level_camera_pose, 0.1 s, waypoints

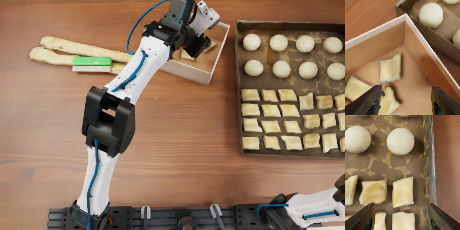R 549 795 287, 0 77 64, 100 0 0, 51. L 87 784 481, 55 73 40, 61 -2 -79, 47. Camera 919, -1 96 29, 100 1 0
R637699322500577564600500500051 L522696370555573540561498421047

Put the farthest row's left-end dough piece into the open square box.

R637699322500577564600500500053 L517692364554574541561499421052
